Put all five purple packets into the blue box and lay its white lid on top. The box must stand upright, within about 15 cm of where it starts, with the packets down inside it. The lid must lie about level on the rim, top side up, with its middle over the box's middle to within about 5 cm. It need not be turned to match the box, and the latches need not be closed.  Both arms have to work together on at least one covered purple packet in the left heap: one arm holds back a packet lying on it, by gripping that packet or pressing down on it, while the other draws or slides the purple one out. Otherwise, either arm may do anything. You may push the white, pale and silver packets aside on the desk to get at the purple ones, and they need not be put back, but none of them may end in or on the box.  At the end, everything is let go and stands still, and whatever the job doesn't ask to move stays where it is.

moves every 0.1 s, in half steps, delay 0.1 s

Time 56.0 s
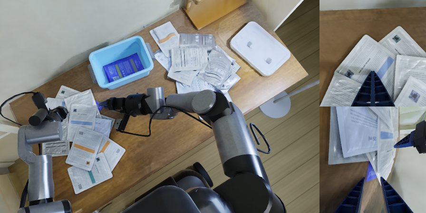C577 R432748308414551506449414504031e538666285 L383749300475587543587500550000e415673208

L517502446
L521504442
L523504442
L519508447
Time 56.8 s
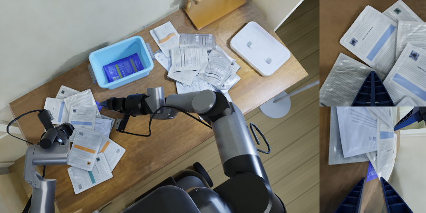C577 R432748308414551506449414504031e538666285 L390750284475586544587500550000e412681189

L487506512
L490508509
L497508501
L501512498
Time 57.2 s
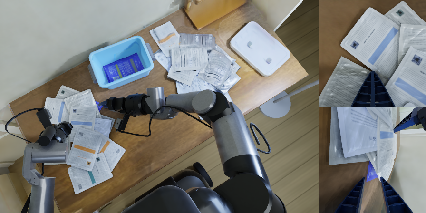C577 R432748308414551506449414504031e538666285 L388750285475586544587500550000e412680191

L501516498
L501516496
L503514493
L503512493
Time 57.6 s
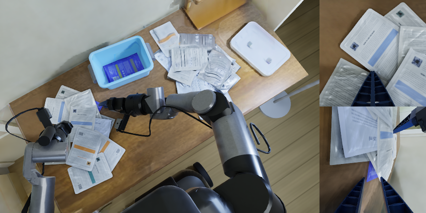C577 R432748308414551506449414504031e538666285 L388751286475586544587500550000e412680191

L503512493
L504512491
L504512491
L504512491
L504512491
L504502491
L504492491
L499496491
L491500494
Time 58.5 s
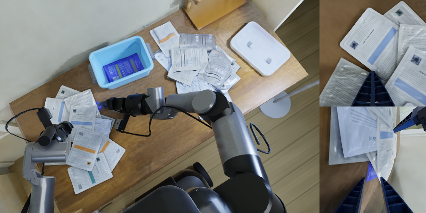C577 R432748308414551506449414504031e538666285 L389750285475587543587500550000e412680191

L491504496
L491510494
L493514495
L496516494
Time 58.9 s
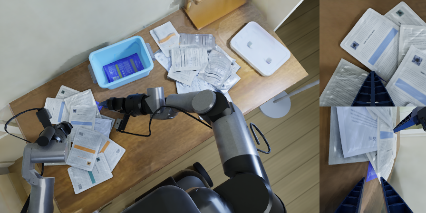C577 R432748308414551506449414504031e538666285 L388750285475586544587500550000e411680191

L498514493
L498510493
L498510493
L500510494
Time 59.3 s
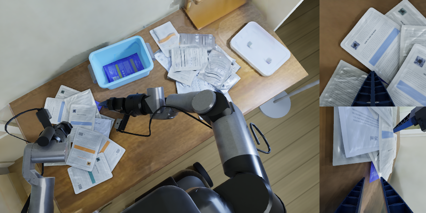C577 R432748308414551506449414504031e538666285 L388751285475586544587500550000e412680191

L500508494
L501508492
L501508492
L500508494
R501498498 L500506494
R503496499 L500506494
R493496502 L502506494
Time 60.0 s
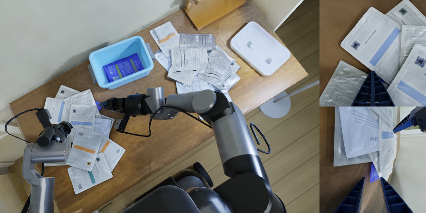C577 R433748307414551506449414504031e537666285 L387751285475586544587500550000e412680191

R480496503 L502506494
R473496504 L500506494
R473496504 L500506494
R483494506502502501475 L500506494
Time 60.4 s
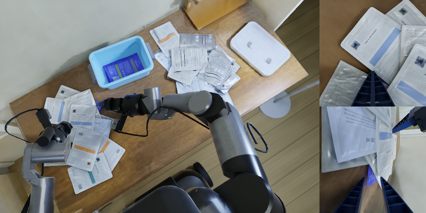C577 R429748307414551506449414505031e535666285 L387751285475586544587500550000e412680191

R492494503502502501475 L502506494
R497494501499502502480 L501484496
R498496499499500502492 L502458501
R497496501500500500493 L511458549506514502500
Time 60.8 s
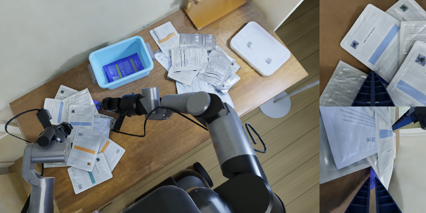C577 R428748308414551507449414505008e534667284 L388750284475587542587501550000e412680192

R499496502500500500494 L516464597514530503500
R499496502500500500494 L527474616514536503500
L525478615512534503500
L520490596510526502500
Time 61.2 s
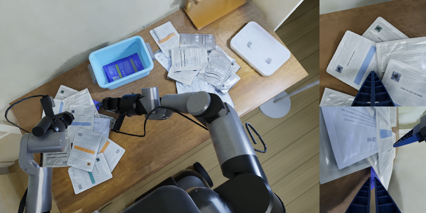C577 R428747308414551507449414504006e534666284 L392746300484584551595500531000e412676201

L514500574509518504500
L508502540506510502500
L506494517
L502492507
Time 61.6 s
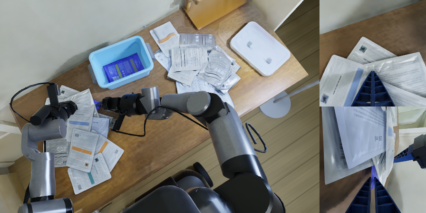C577 R428747308414551507449414505006e534666284 L395747311489582556598500519000e417671212

L502492507
L502492507
L500492506
L500494506
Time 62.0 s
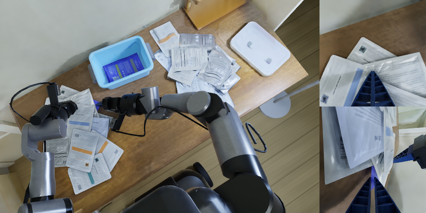C577 R428747308414551507449414505006e534666284 L395747312489582556598500519000e417671212

L499496504
L499496504
hold
hold
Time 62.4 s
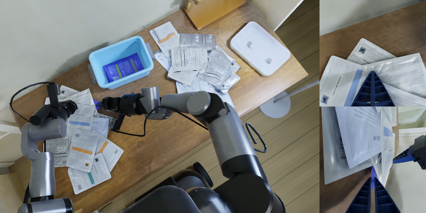C577 R428747308414551507449414505005e534666284 L395746312489582557598500519000e417671212

L500502500
L500508500
L500512500
L501510498
L501506498
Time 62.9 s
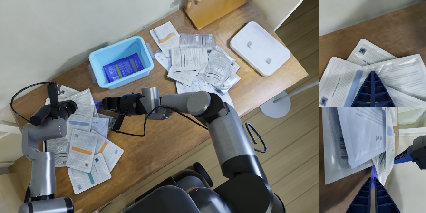C577 R428747308414551507449414505005e534666284 L395747313489581557598500519000e417671212

L501504498
L501506498
L501506498
L501504496
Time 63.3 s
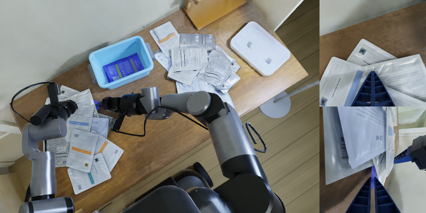C577 R428747308414551507449414505005e534666284 L394747313489581557598500519000e418671212

L501504498
L501504498
L501504498
hold
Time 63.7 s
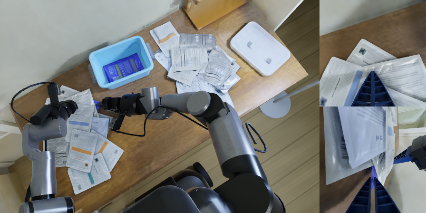C577 R428747308414551507449414505005e534666285 L395748313489581557598500519000e418671213

hold
hold
R510478496506496500496
R522456494514492501496
R530444495516490502496 L501500498
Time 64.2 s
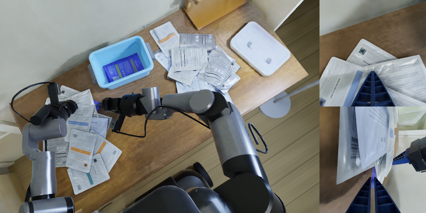C577 R429743306414551506449414498005e539665286 L395747313489581557598500519000e418671213

R533446498516492502496 L501502496
R538444496519492501497 L500502494
R546446492520492499498 L498502493
R558448490521492495498 L498502493
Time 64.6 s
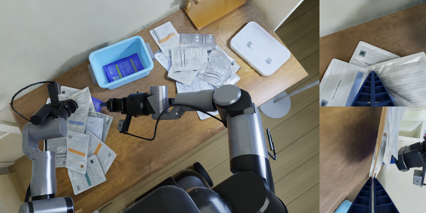C577 R436734305414551507449416484002e553664287 L395747313489581558598500519000e418671212

R563450488521492495499 L498500495
R567456488521492495499 L496498500
R569460489524492494499 L496500500
R576460492519494495500 L496500500
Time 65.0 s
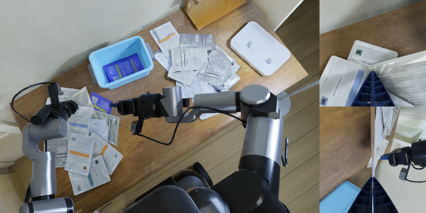C577 R449724303416553510447422467001e569661285 L395748312489582556598500519000e417671212

R587462493515496495500 L499498504
R595470499514496493500
R597474500514496493500 L499502502
R599474500513498494500
